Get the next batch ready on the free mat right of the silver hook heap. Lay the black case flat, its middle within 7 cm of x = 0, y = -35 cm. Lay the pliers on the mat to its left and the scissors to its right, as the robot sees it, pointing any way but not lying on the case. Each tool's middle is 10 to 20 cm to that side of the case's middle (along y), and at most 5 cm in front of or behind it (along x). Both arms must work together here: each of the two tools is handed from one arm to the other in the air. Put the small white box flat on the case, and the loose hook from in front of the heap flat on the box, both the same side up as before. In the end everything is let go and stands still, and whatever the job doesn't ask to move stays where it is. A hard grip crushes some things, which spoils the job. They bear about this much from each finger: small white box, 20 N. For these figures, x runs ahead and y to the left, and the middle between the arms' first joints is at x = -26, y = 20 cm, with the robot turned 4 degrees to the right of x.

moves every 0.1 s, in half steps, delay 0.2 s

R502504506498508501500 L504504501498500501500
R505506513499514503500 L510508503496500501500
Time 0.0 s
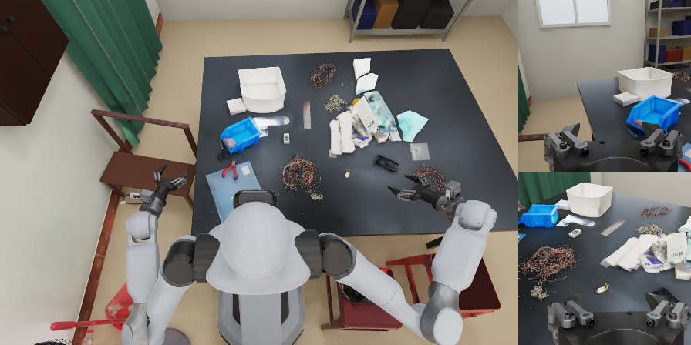C563 R633749370459559570585498552090e618721243 L410748390522527594597502476090e403755233

R504512522498524505500e491488482 L518514504492500503500e460470500
R506516528496532506500e490488478 L525518506490500502500e446460503
R504526528491538505500 L535528502486504503500
R505524537494544507500 L536530504484502504500
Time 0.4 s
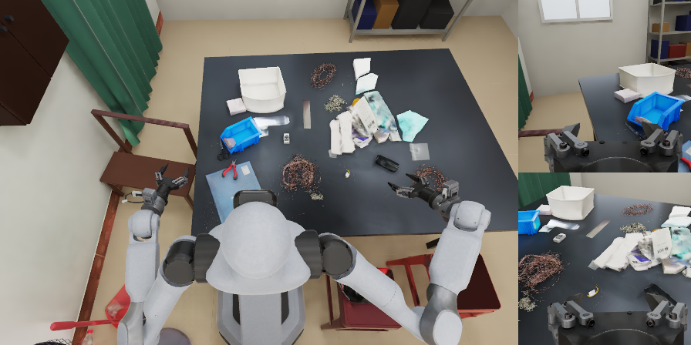C563 R636750374468558575592501538090e617721241 L411750391521531593597502478090e399753234

R502520540494544507500e502464487 L537524508486502503500e451478529
R501520542494544507500e519414489 L539522509488502502500e441470532
R504534535489544506500 L536530506484502504500
R502532533489542506500 L538528505485502501500
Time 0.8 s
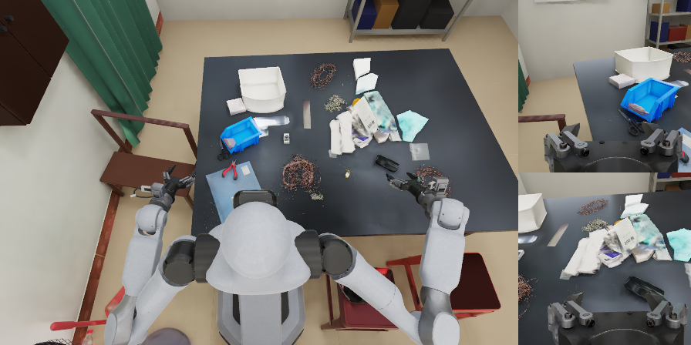C563 R640754382492560579600507504090e616720239 L417756392520541589597502478090e389748239

R500528536492542507500e529484538 L539526507486502503500
R500526540494544507500 L538530505484502504500e426440561
R502526540492544507500 L538528505485504505500e435444566
R501522542494542507500e545468582 L536528506487504505500
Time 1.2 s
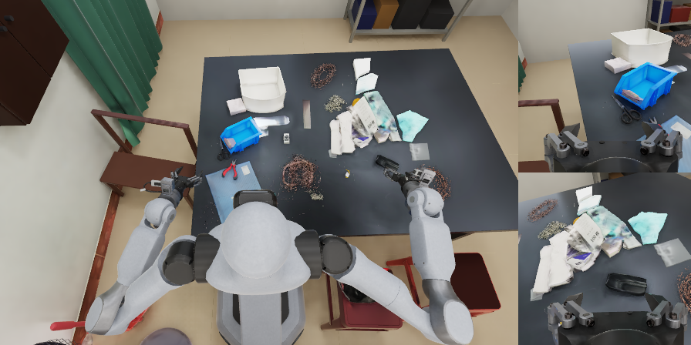C563 R643760390517565574594512469090e622711245 L424762393519551584598501478090e377740248

R505522543494544507500e545456594 L534526507486502503500
R507530536489544506500 L532528507484500504500e456454582
R510526539492544507500 L533528509486502503500e458448588
R513524540494546507500 L532530507486502503500
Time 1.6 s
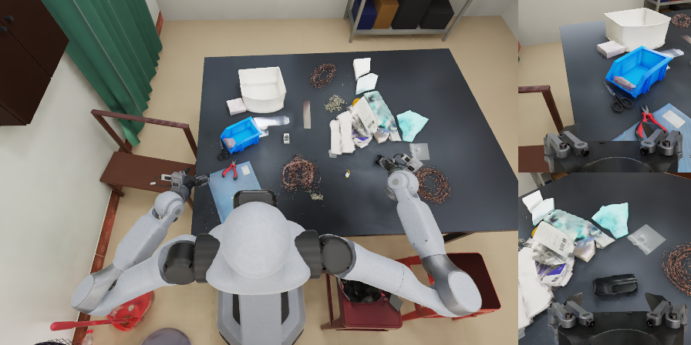C563 R645766399539571559574514434090e631705266 L431769395518561577597501477090e366733264

R515524541493546505500 L528530507485500505500
R515524541491546505500 L533526509486502503500e495500579
R518524538492548507500 L536524510486502503500e493492581
R520524537493548505500 L528526511487500505500
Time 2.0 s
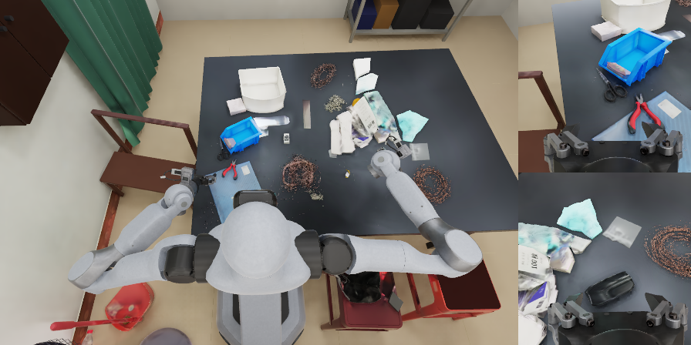C563 R647771407552576539546514412090e634697292 L438775396517570570597500477090e363729280

R522524537493548505500 L534526511486500503500
R523524539491548505500 L535528509486500503500e507496576
R525520540493548505500 L531526510486502503500e510494573
R523520540493548505500 L531528508486502503500
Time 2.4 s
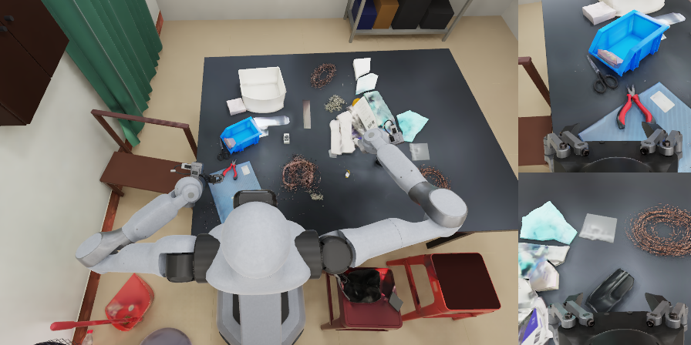C563 R649776414557580518516511402090e630690315 L443780397514576563597500477090e363730294

R523522539494550507500 L529526511486500503500
R523520539493550505500e431550604 L533528509484500504500e521500569
R523516534495546504500e429562592 L528524511489500504500e518496561
R517524528496542508500 L525520510491500503500
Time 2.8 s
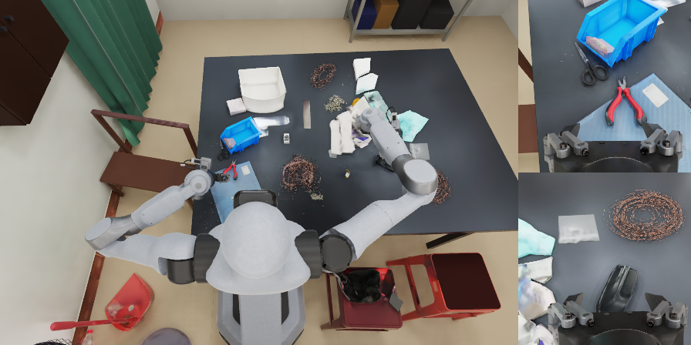C563 R653781423555583491477505403090e615693342 L450787398513584553597500477090e367731308

R516516522498534505500 L519518506490500502500
R516510515498528501500 L517514505492500501500e509486535
R515506505498520501500 L510510503e500472528
R509504501498514501500 L505504502
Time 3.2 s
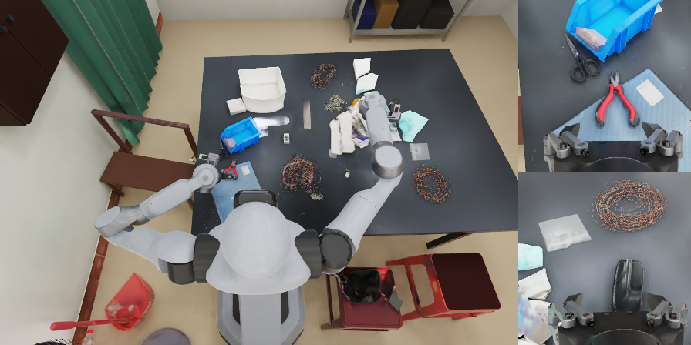C563 R654784428548585478457501410090e601702357 L454790399511587548597500477090e370731317

R508500497500508500500
R503502497e494510502 Le498490507
R506500498 Le498490507
R492506503
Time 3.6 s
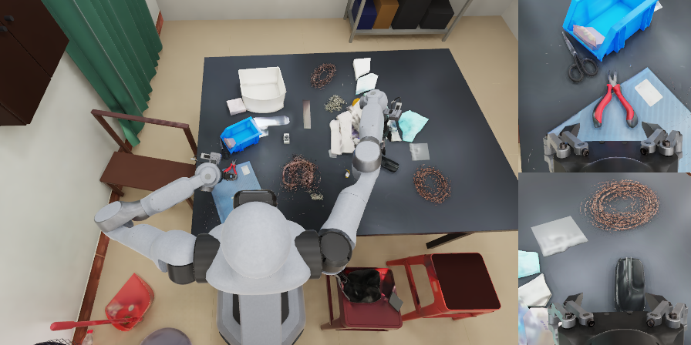C563 R656784429548584473450501413090e589707364 L455791400511588547597500477090e370728320

hold
hold
hold
hold
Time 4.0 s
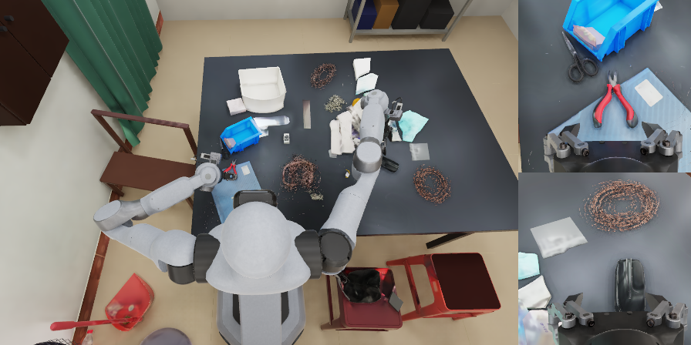C563 R655785429546585474450500413090e589708364 L455791400511588547597500477090e370727320

hold
hold
R497510491500500500488 L503508503498502501500
R496520482500500500488 L507518506
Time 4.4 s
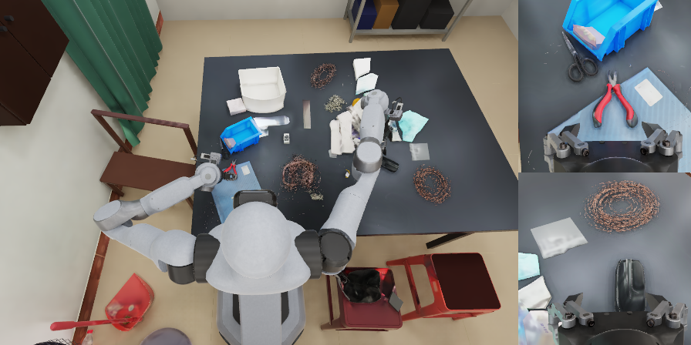C563 R655785429546585474450500413090e591707363 L455791400511588547597500477090e370727320

R490536467499498503492 L515530512
R483550459 L517540513e510488526
R493556464e541532462 L515544512e506480528
R502552476e519538476 L505536519
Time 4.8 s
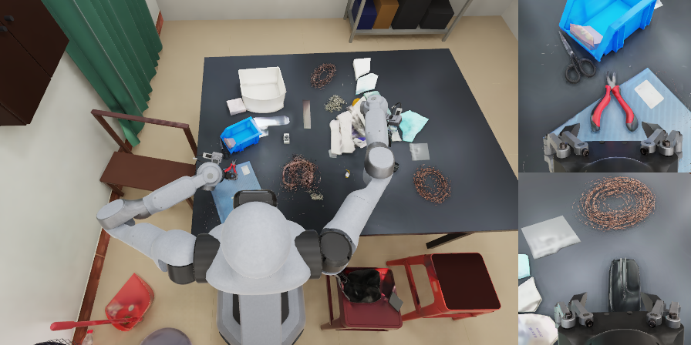C563 R655790424546585474449501414079e599708358 L457795402512588546597500477090e371729322

R502546482 L505530515
R514532486 L504524511
R512522493 L502520506e502478516
R511518494 L503516503e499470520
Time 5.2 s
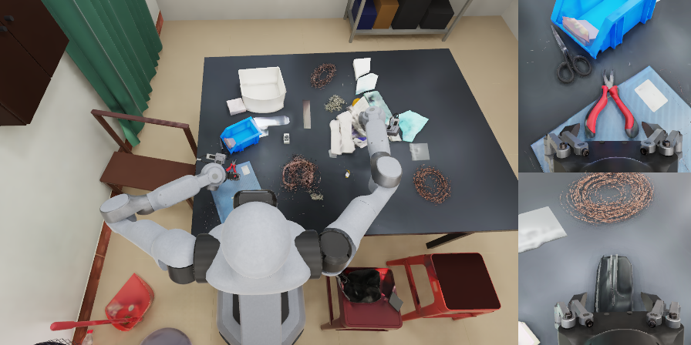C563 R656800419546585474450500413079e605713352 L458802405511588546597500476090e373726327

R503512497 L498506505
R501508497 L499504503
hold
Le500488506
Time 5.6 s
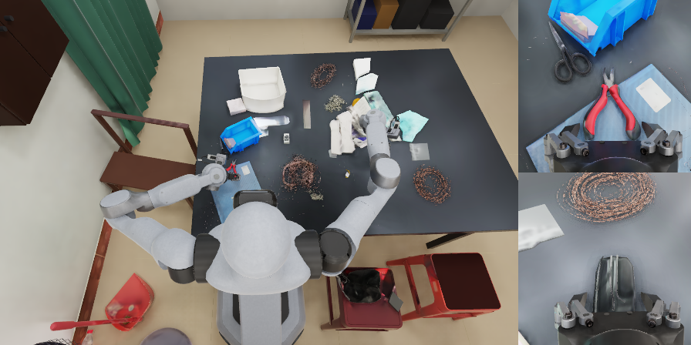C563 R658803418546585474450500413079e605715352 L458804406511588546597500477090e373724329

Le500488506
hold
hold
hold
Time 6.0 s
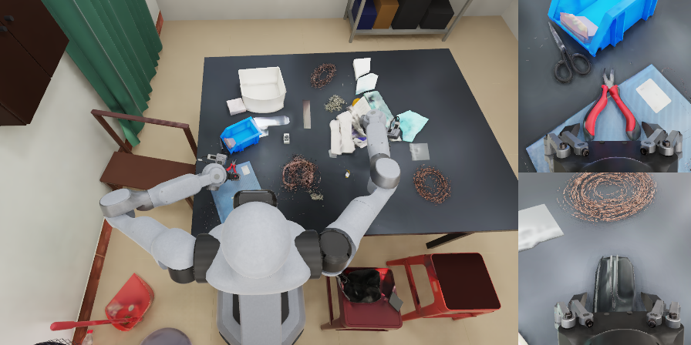C563 R658803418546585474450500413079e604715352 L458804406511588546597500476090e373723329

R500500500500502500460 L502500499500502500460
R500500500500502500460 L502498499500502500460
R500500500500500500460 L498496501500500500460
R502500499500500500460 L494496502500498500460e497474510
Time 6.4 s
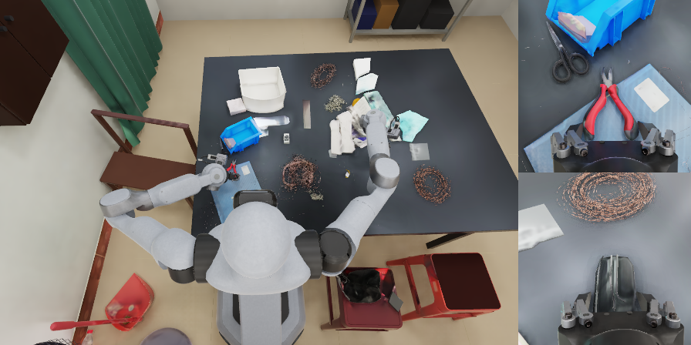C563 R658803418546585473450500414062e604715352 L459804406512588545597499476069e373722329

R502500499500500500460 L496498501500500500460e497474510
R500498500500500500460 L496498501501502502460
L498498501500500500460
hold
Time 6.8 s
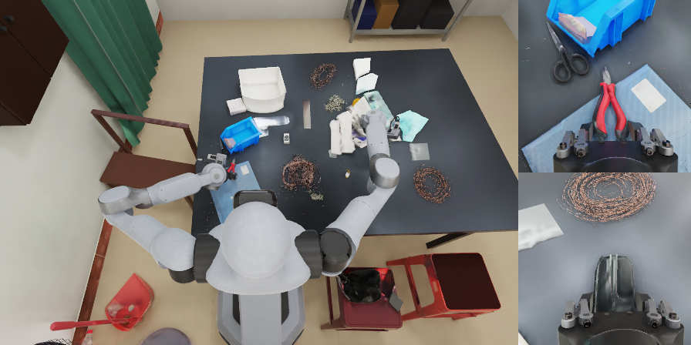C563 R658803418545585473450500414058e604715352 L459804406512588545597499476051e373719331

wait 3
R500486500 L500484500
R499472498 L502468499
R497452491 L511442502
R489442481 L523426500
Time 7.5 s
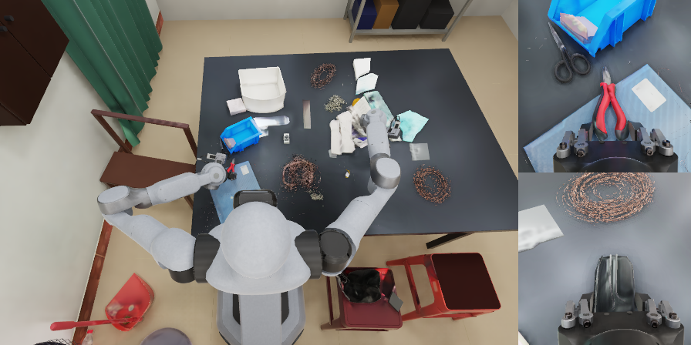C563 R658800418545585473450500414058e606713351 L458801405512589545597499476051e373718331

R484452478 L535434502e511466530
R479468478 L540452500e517468536
R487480481 L527474499
R495488487 L518484498
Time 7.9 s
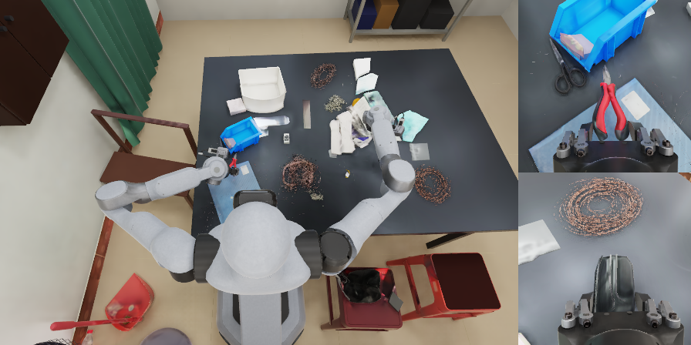C563 R656792413545585473449500414058e612707346 L463790405512588545597499477051e373714334

R496496495 L509494497
L506496500e503486508
Le502486506
hold
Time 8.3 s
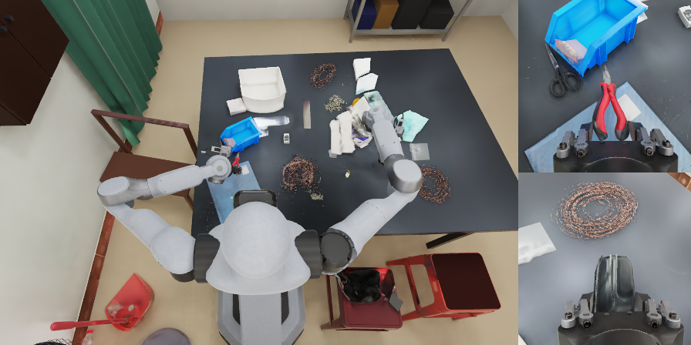C563 R654789411546585474450500414058e615703343 L466788405512588545597499476051e375711337

hold
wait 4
R495500491500494500490 L510498498500506500490
R491500482500486500490 L518494496502514499490
R484502468499474498490 L528488496502524499490
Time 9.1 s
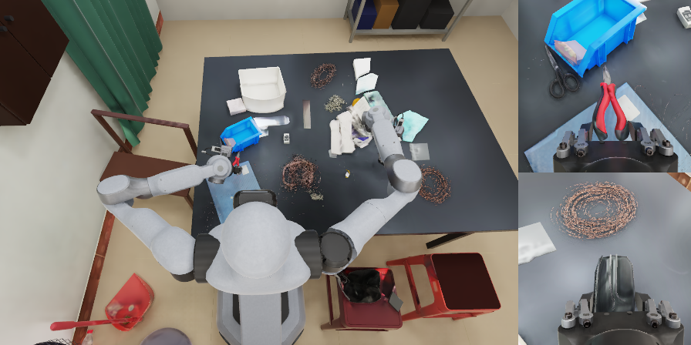C563 R654789411546585474451500413058e617702341 L467787404513588545597499474051e375709338

R476502458500466500490 L537486495502528499490e500470506
R464504449500458500490 L545480496503534497490e502462510
R462502443500452500490 L551478494504542499490
R457504439499450503490 L550478497504542499490
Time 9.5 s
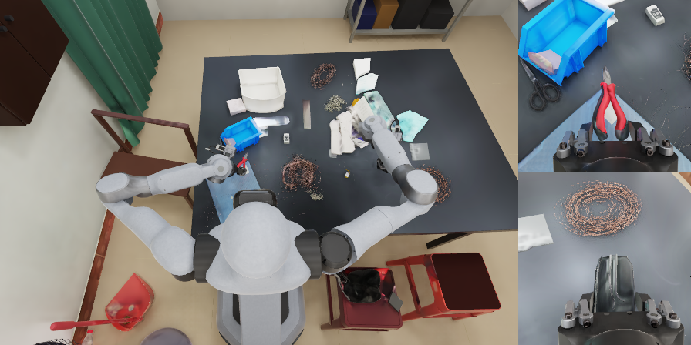C563 R651790404550585483467500405058e624700330 L474785403522588543590498457051e376707339

R457504439501452502490 L554480495503540497490
R457504441500452500490 L550478497504540499490
R457504439500450500490 L548480497504542499490e527416526
R457504439501450502490 L549480499504542499490
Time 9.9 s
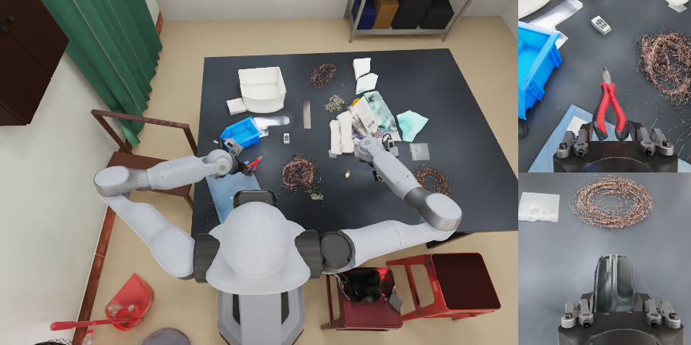C563 R644790392554584501502500400058e632698309 L487781401538586535572496431051e378698342

R457504435499452503490 L547482500504540501490
R458508439498456501490 L551480499504540499490
R462512443500460500490 L551478499505540496490
R468528452498466501490 L551478500505540496490e546446528
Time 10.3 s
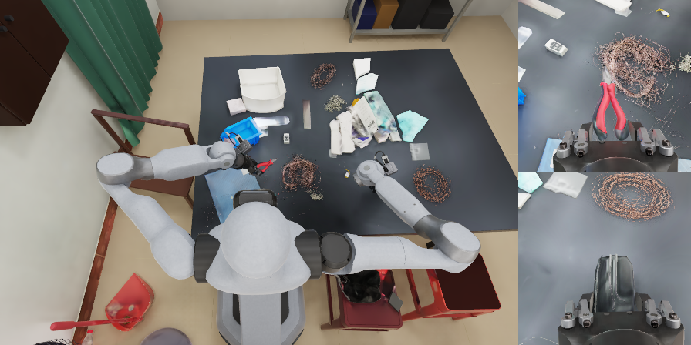C563 R636790378549584521540500408058e634697285 L501776398550584520542497410050e385685348

R475540456498472501490e490506438 L552480498504540499490e558436532
R483544472498482501490e495510468 L542482504504536501490
R489546483499494503490 L537486503504532499490
R497532497 L529490504504524499490e545466518
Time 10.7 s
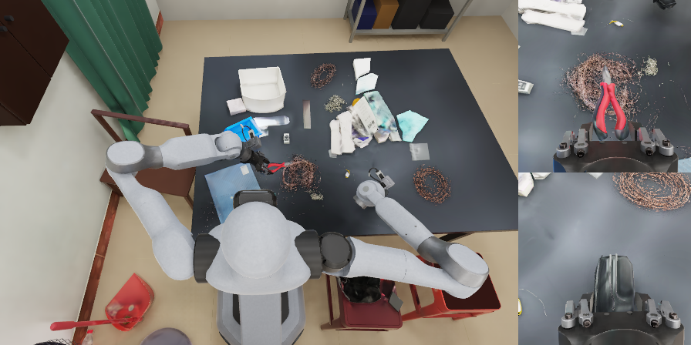C563 R631797370544585530558499418058e633696273 L512771396556582506513498401050e394676353

R503526497 L525490506502520499490e542464515
R503516501 L513494506503512501490
R502512499 L507496508503506501490
R504506499
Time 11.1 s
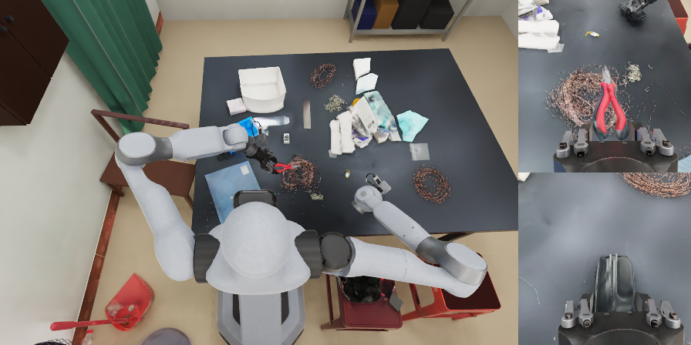C563 R630802370543585531558500419058e634696274 L518769396558582498498499400050e401672357

R504502499 L499500504e506488500
L498500505e504490499
L498500505
hold
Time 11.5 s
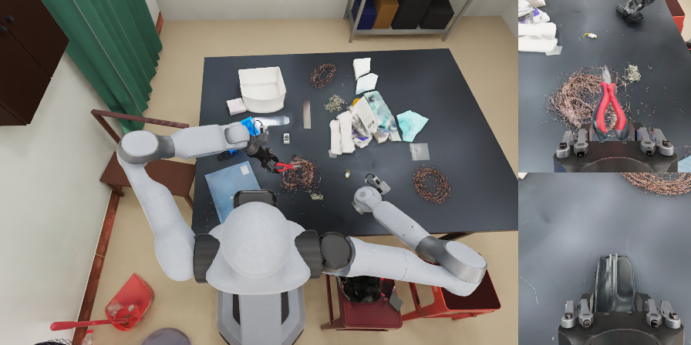C563 R630803370543585531558500419058e634696275 L519769396557582497496499400050e403670357

hold
hold
R502500499500500500518
R500498500500500500518
R500498500500500500515
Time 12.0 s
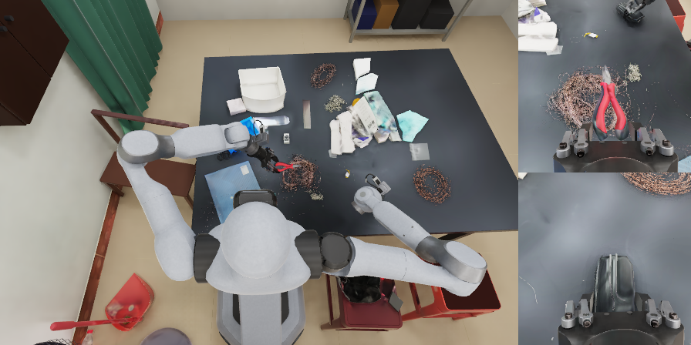C563 R631803370543585531558500419059e634696274 L519769396557582497496500400050e403670357

R498498501500500500505
R498496501
R498494501
R498476501
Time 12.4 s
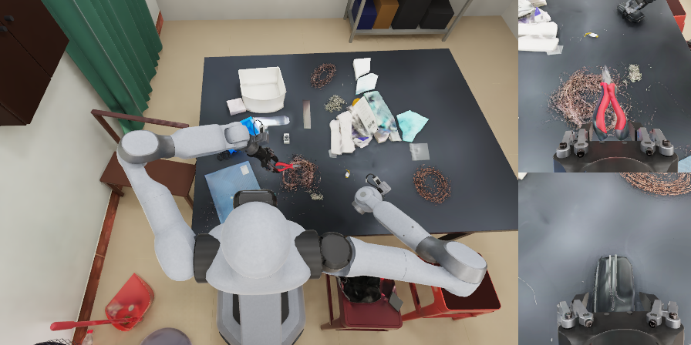C563 R631803370543585531558500419075e633696274 L518769396557582498496500400050e403670357

R498460501
R491434505502494499500
R484414508502488499500e485518442
R465418515506470500500e482518434
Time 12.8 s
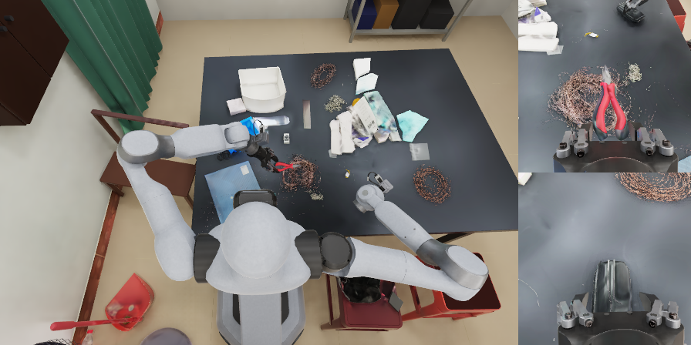C563 R631795369543585531560499420075e632697268 L518769396557582498496500400050e403670357

R446430522508456499500
R442456515504452499500
R443470519504452501500
R445480514504452499500
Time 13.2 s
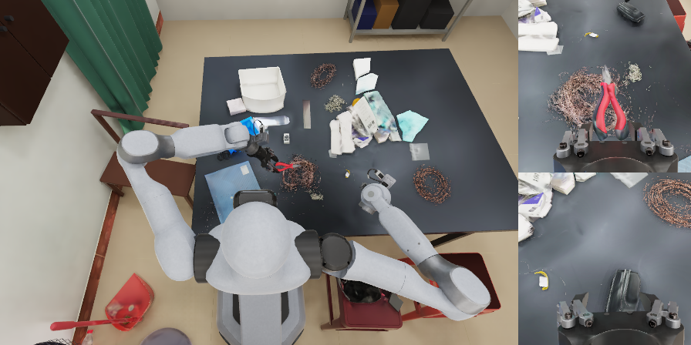C563 R622781373533583545580500440075e629699257 L518769396557582498496500400050e403670357

R445482514506452498500
R445486512504452499500
R447486511504454499500e493474486
R447486513504454499500e498468494
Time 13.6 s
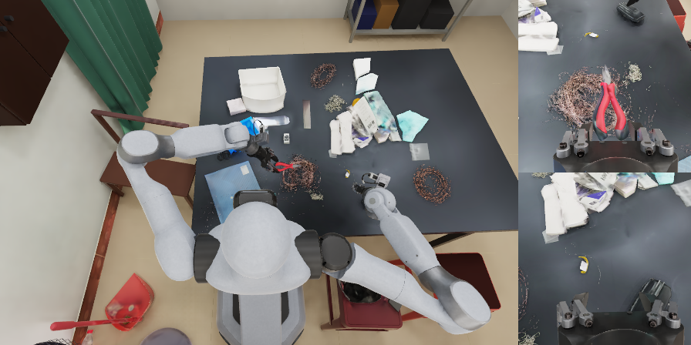C563 R612778376518582555595501469075e626698250 L518769396557582498496500400050e403670357

R448488510501452497500
R452486513503452497500
R452484515504454499500
R448486515502454499500
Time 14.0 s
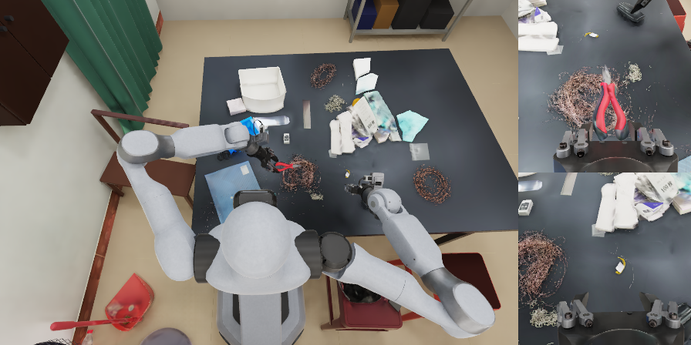C563 R599775379497580560600500505075e625694249 L518769396557582498496500400050e403670357

R446484515501452497500e515488535
R442484517501452496500
R441482519501454496500
R435480520501452496500
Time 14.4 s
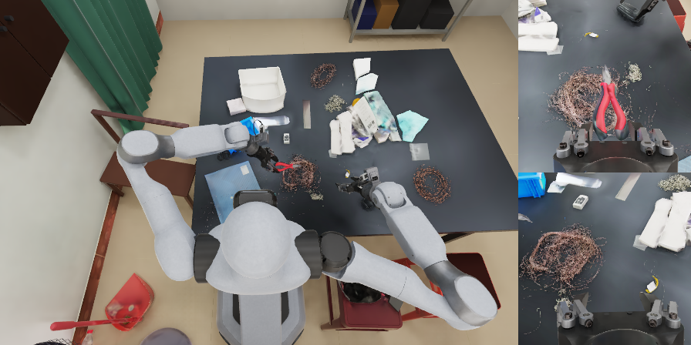C563 R587772382477579556591498540075e628693255 L518769396557582498496500400050e403670357

R432478523501452496500
R426478525498454494500
R422476524497454492500e520524601
R414474527495452491500e513524619
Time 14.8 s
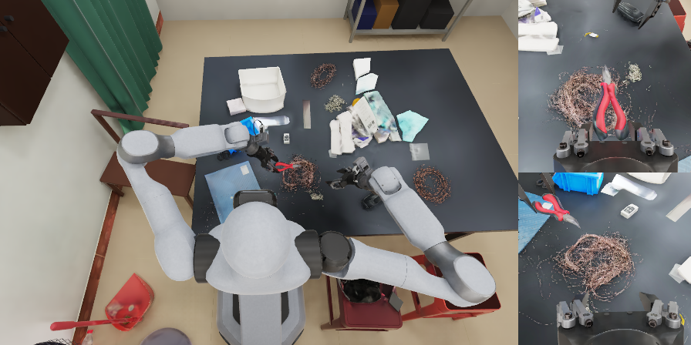C563 R573768385461581544571496570075e632694269 L518769396557582498496500400050e403670357

R408470529492452490500
R405468532494454489500
R407468532493456488500
R420474527493460488500
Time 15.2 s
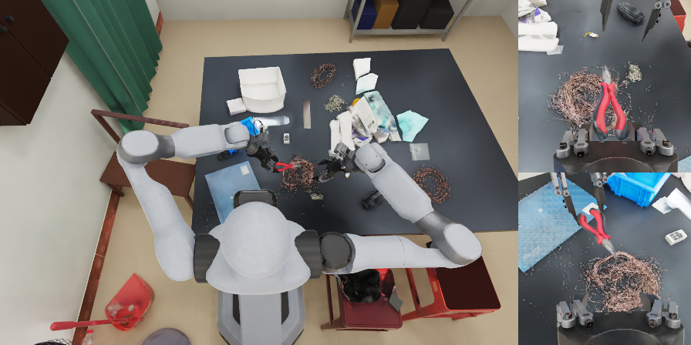C563 R551763390453585522537496593075e633695297 L518769396557582498496500400050e403670357

R432478525494464489500
R446484520495472491500
R455486516498478494500
R473490512499486496500
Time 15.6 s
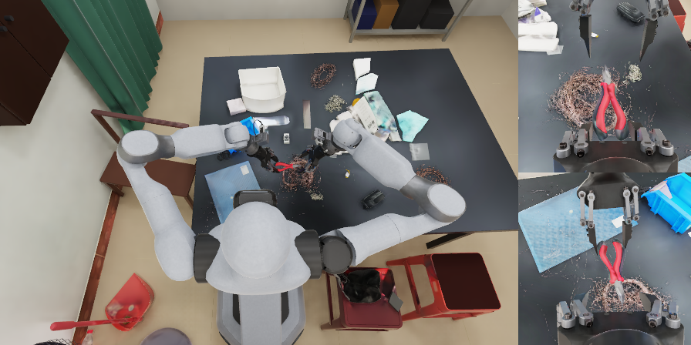C563 R537759394456590507513499599075e628688319 L518769396557582498496500400050e403670357

R484494508499492498500e480462527
R491496505e489468510
hold
hold
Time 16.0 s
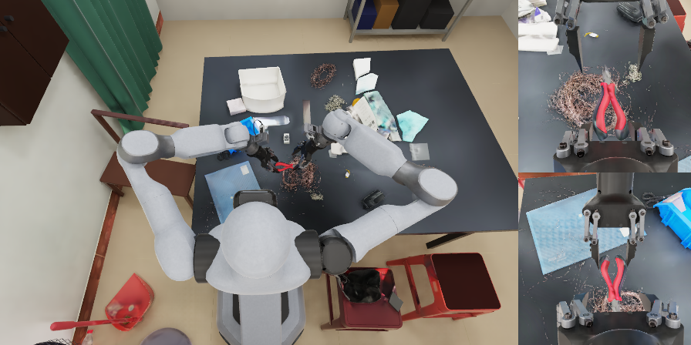C563 R531757396457590502503500600075e624683328 L518769396557582498496500400050e403670357

hold
hold
R496512501499498498479
R492522501497496499479
R487536500498496501486
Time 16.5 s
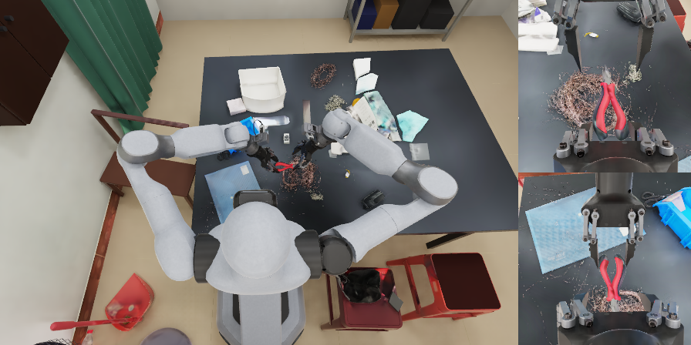C563 R531757396458591502503500600072e623682329 L518769396557582498496500400050e403670357

R485544501
R484540497e487488517
R485532495e487480516
R492522496
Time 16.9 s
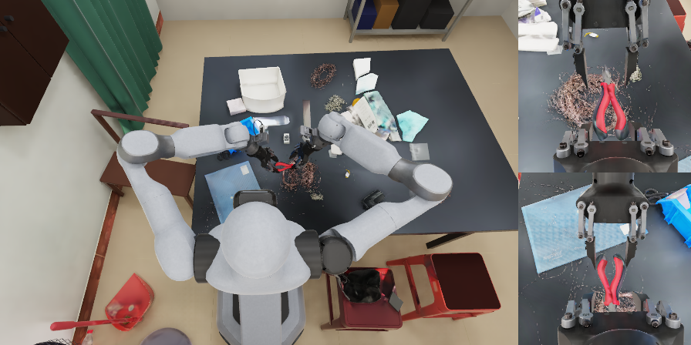C563 R528764397457590501502500600055e622683332 L518769396557582498496500400050e403670357

R492518496
R492510496
R496508495
R497504497e493484505
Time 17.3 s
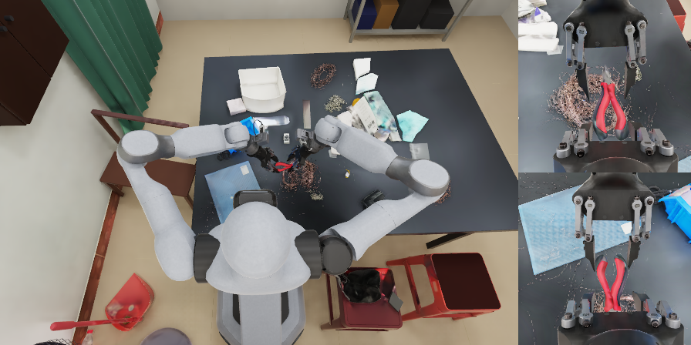C563 R527768397458591501502500600055e620681334 L518769396557582498496500400050e403670357

R499502496e493484505
hold
hold
R499500498500498500460
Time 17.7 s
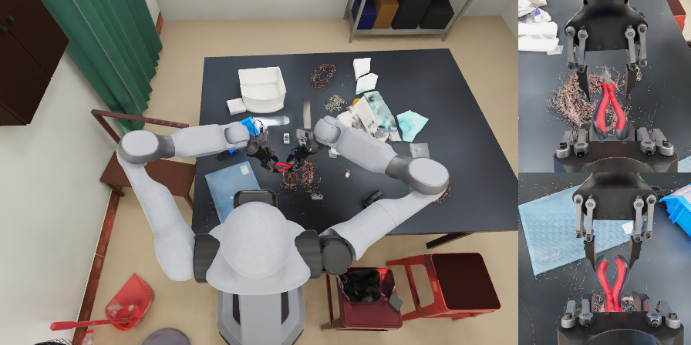C563 R527769396458591500502500600055e619679334 L518769396557582498496500400050e403670357

R499500496500498500460
R499500498500498500460
R499500498500500500472
R499500498500500500472
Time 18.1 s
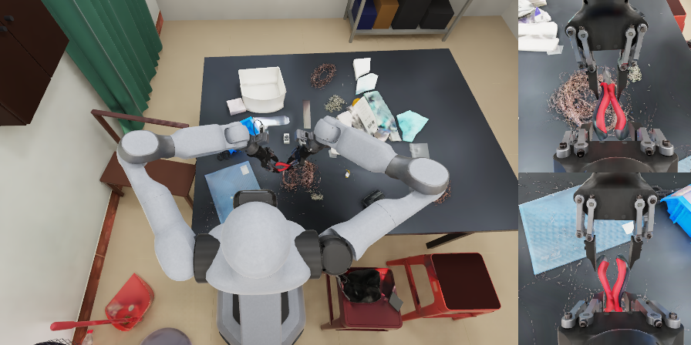C563 R526769396458591500501500600029e619679334 L518769396557582498496500400050e403670357

R499500498500500500472
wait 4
L500500500500500500518
L500500500500500500518
L500500500500500500515
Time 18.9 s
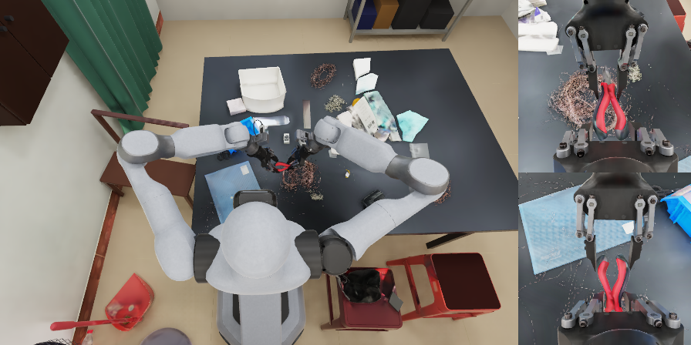C563 R526769396458591500501500600029e619679334 L518769396557582498496500400051e403670357

L500500500500500500505
hold
hold
hold
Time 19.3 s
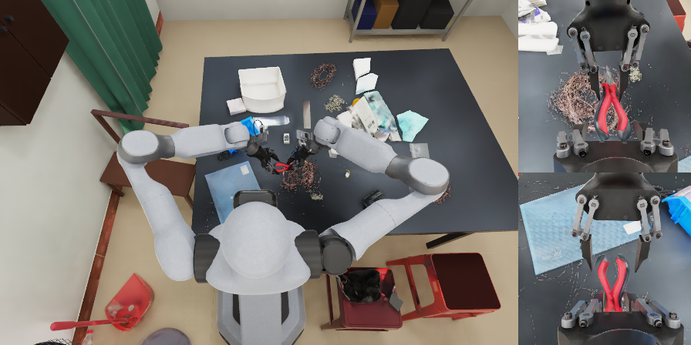C563 R526769396458591500501500600029e620679333 L518769396557582498496500400067e402669356

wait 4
R509504497500504500490 L489486500
R521506492500506500490 L479470501
R538512482501512502490 L458462507500490500500
R549516476501518502490 L441460513498480501500
R561522469501522502490e538512424 L437484519498466501500e453478458
R566520465501524502490e539516413 L439508525499456503500e461484463
